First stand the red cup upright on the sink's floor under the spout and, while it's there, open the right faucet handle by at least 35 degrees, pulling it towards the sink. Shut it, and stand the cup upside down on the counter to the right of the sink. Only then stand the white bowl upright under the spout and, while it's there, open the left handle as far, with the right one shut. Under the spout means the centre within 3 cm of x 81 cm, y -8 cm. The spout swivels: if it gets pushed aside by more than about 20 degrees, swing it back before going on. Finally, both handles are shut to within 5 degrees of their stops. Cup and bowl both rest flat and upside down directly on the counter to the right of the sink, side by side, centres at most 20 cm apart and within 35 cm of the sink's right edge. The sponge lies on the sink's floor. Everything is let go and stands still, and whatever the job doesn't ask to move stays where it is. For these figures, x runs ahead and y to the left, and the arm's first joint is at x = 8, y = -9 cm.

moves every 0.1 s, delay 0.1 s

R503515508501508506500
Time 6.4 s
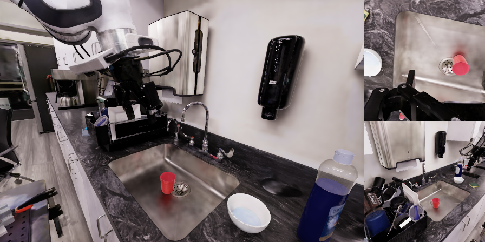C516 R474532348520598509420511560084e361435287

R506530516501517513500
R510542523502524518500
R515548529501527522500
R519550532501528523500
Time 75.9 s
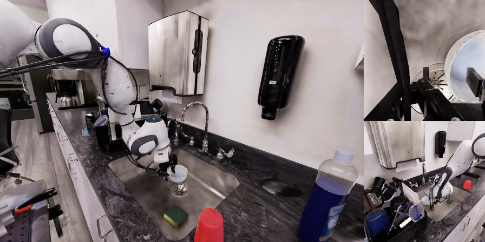C516 R489630419519596521563472572049e422484356

R506515509
R504506507501500500460
R502501506501500500460
R500499504501500501460
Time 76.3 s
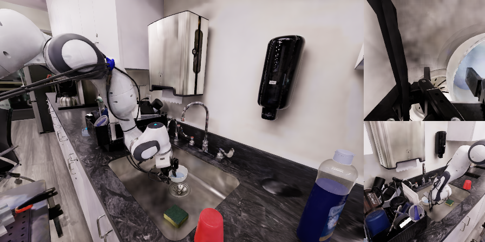C516 R490635421520596521563471572043e424490357

R499499502501500501462
R498500499500500501471
R499501498500500501481
R499501497500500501490
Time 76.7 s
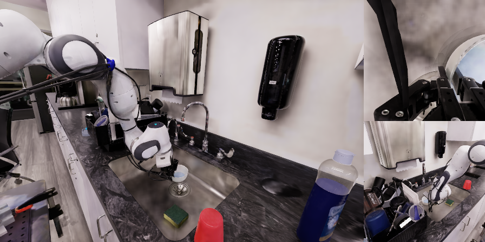C516 R491634422520595522563470572008e424490357

R498501498499500501494
R498501498499500500494
R498501498499500500494
R498501498
R498501498
R498501498
R498501498
R497474491
R497447485499499500494
R500426474494491500494
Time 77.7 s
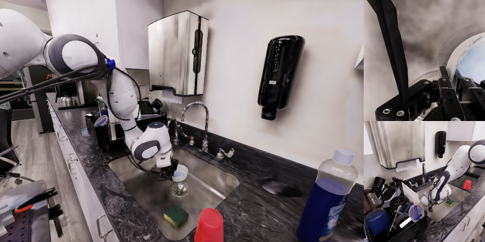C516 R491634422519595523563470572006e424488356

R502410465489482500494
R505413458485475500494
R505422455484472500494
R506435454483470500494
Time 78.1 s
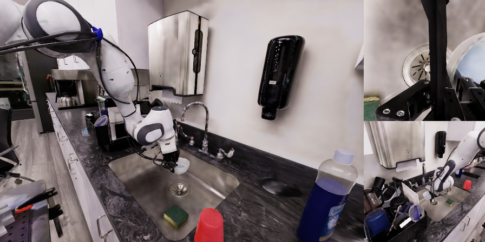C516 R493614414516597515550479584006e420474351

R506445456483469500494
R508451459483468500494
R509452462483468500494
R510452463483468499494
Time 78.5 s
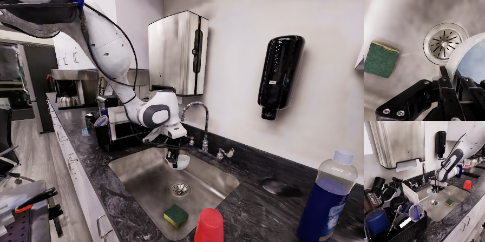C516 R496600402513599501521496598006e417463343

R512450464483468499494
R515450463482468498494
R517451462481469498494
R521452461480470497494
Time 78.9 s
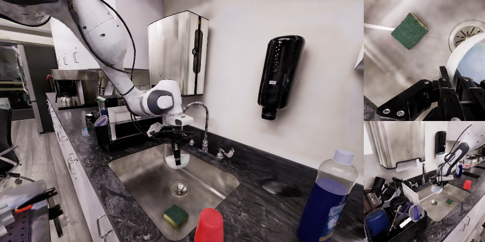C516 R500589391515598487489515598006e414457339

R524454461478472496494
R528457460476473494494e484488497
R530459461475475493494
R534462461473478490494
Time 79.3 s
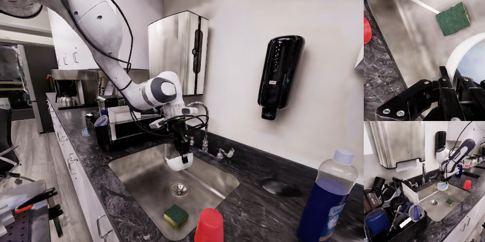C516 R507579377525592470463537585006e411454337

R537465461473480489494
R541469461472483486494
R545474461471486484494
R547482462471490481494
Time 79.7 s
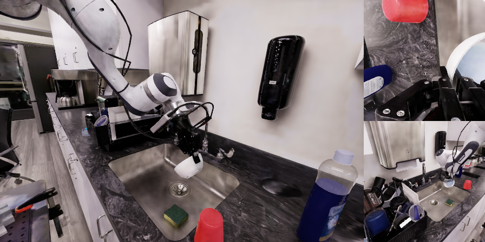C516 R518571364542577452454564562006e409454339

R550488465472493479494
R553493468473495476494
R556495471473497474494
R558496473473498473494
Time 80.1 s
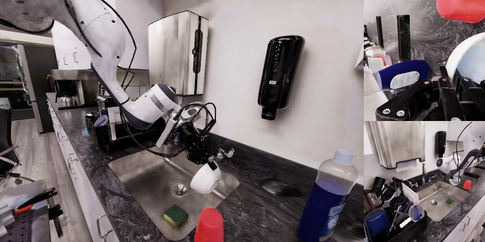C516 R530568349558551437464586537006e411460346

R559497475474499472494
R560497476474498471494
R561497476473498471494
R555498481476497474494
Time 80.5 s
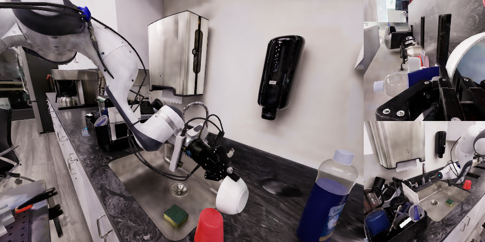C516 R544569337566517427487598512006e416476356

R549498487479497477494
R539499495484497482494
R531498498488497486494
R523497502493498491494
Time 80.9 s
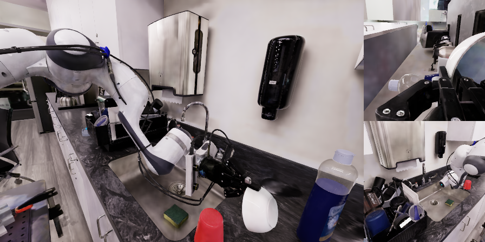C516 R555569330568488427507599490006e422496361

R516496503497498494494
R512495504499499497494
R509494503
R507494502
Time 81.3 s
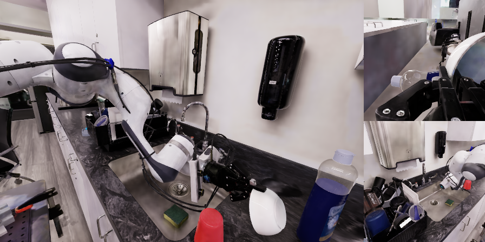C516 R558570330568482429512598486006e424503361

R506496500
R505497500
R504499500
hold
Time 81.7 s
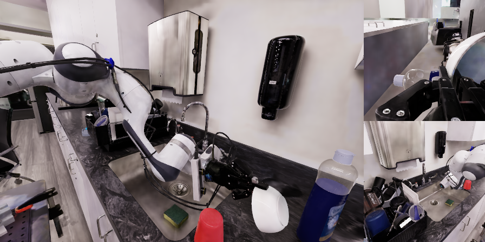C516 R559568330568481429513598486006e424503361

hold
R499502501
R498502501
hold
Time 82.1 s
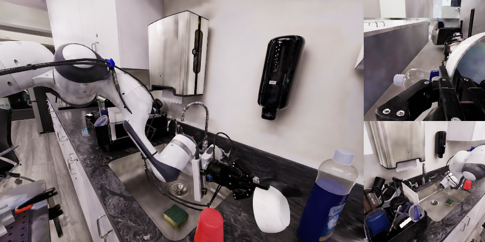C516 R560568330568481429513598486006e424503361

hold
hold
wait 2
R499511500498500498494
R498522501496500496494
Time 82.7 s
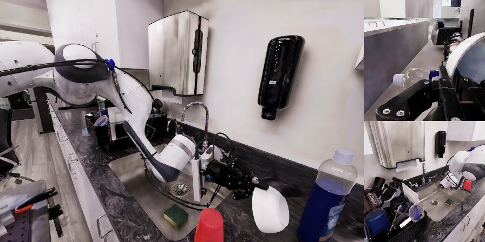C516 R560569330568481429513598486006e425504361

R499526502496500496494
R500526502497499496494
R501518501499499497494
R502509501501499497494
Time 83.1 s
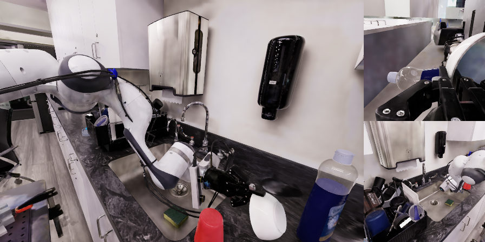C516 R559575331568477430514597481006e425510361

R497505506507500502523
R491505511513500508523
R487510513519501514540
R483515512523501519531
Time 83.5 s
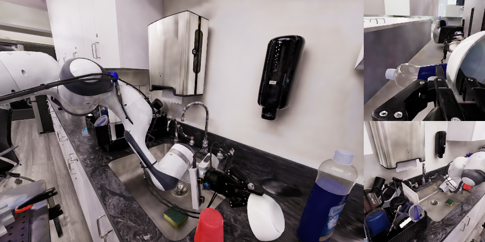C516 R559576333569479431513598484020e425510361

R482520507525502522538
R481524502525502524529
R483528498525502524533
R484531496525502524524
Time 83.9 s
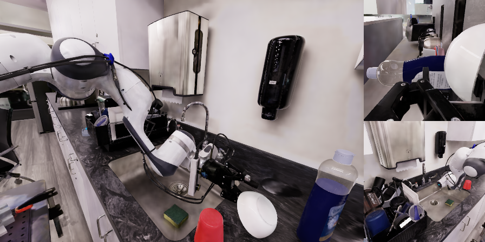C516 R558580337570504429497600502055e425498358

R485533495525502524524
R487535495525502524516
R487526497519501518507
R487518499514501512500
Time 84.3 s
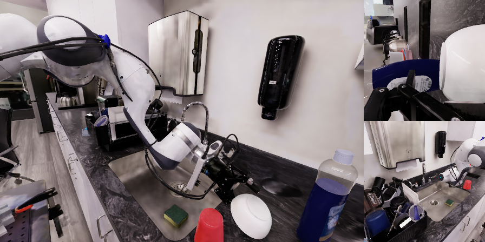C516 R558587336566532432477595522084e429489352

R479512509512501510500
R471512519513501512500
R464510526514500512500
R462507528514500512500
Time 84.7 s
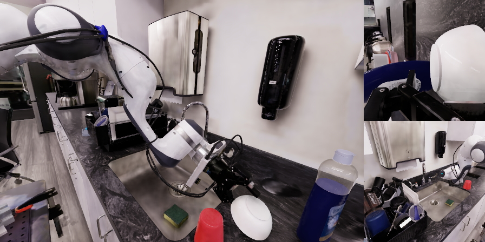C516 R556590337562543435469590530084e430485348

R459503528513501512500
R456501529513501512500
R457482527515501514500
R459464524518501516500
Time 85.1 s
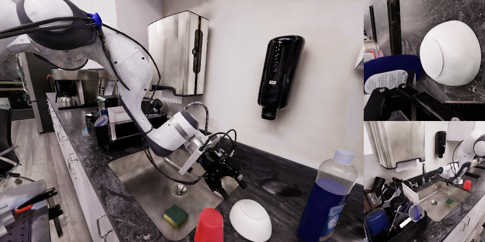C516 R548589347558554439462584538084e427478346

R462446520519501518500
R463435517520500519500
R468453510516500514500
R471477504510500510500
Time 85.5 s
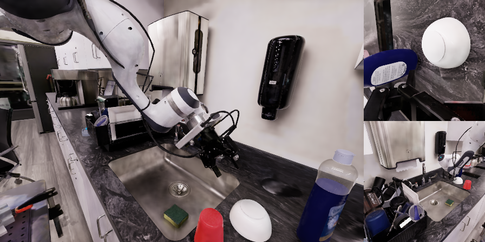C516 R543572354550570449451571550084e422465339

R474500501506501506500
R477515501504501505500
R481517502503501504500
R484514503503502504500
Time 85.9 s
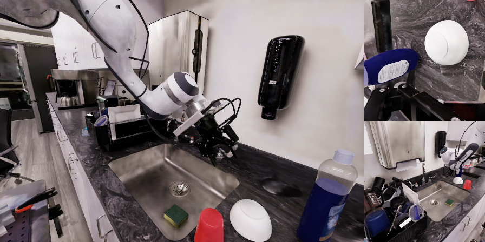C516 R540567354547574452448567553084e419459334

R489508503503501502500
R494503503
R498500502
R499498502
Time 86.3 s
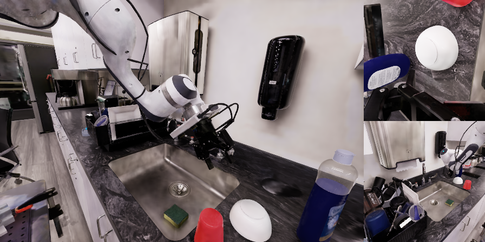C516 R537570354544576453447565555084e419459335

R500497501
R500498500
hold
hold
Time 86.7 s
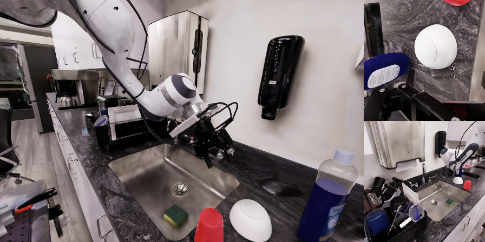C516 R536569354544577454447564555084e418458334

hold
hold
hold
hold
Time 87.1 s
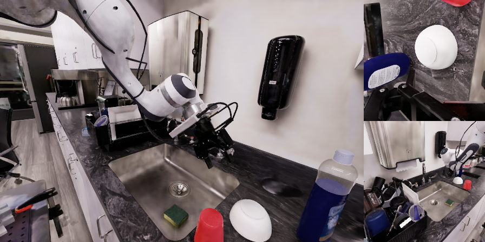C516 R536569354545577454447564555084e418458334

hold
hold
hold
hold
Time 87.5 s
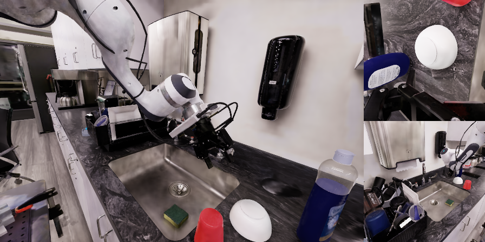C516 R536569354545577454447564555084e418458334

hold
hold
hold
hold
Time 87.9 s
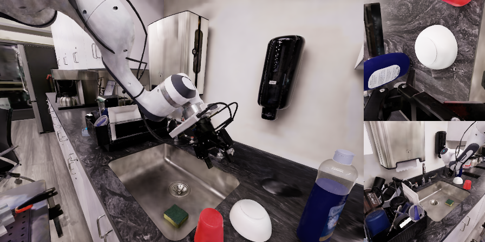C516 R536569354545577454447564555084e418458334

hold
hold
hold
hold
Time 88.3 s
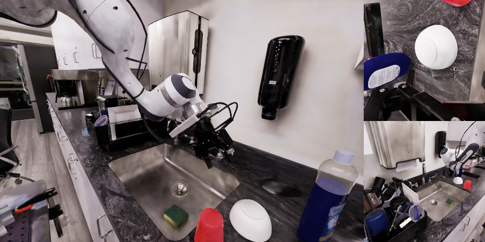C516 R536569354545577454447564555084e418458334

done
